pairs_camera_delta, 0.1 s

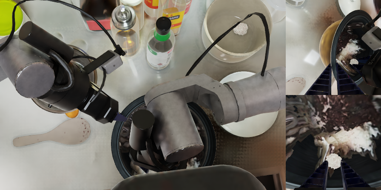R 27 180 847, -7 43 90, 95 30 -7, 29. L -47 49 828, 59 33 73, 61 42 -68, 12. Camera 956, 0 -19 -98

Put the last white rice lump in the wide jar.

R: position x=+1 y=-15 z=-55 rotation rx=+0.5 ry=-0.4 rz=-0.4 grip=-2 | L: grip=-10
